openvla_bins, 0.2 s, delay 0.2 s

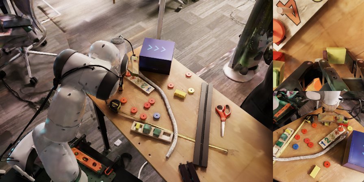R -91 -24 1459, 1 63 78, 3 78 -63, 31. Camera 1135, 0 -63 -78

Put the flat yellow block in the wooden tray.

139 123 98 128 130 132 0
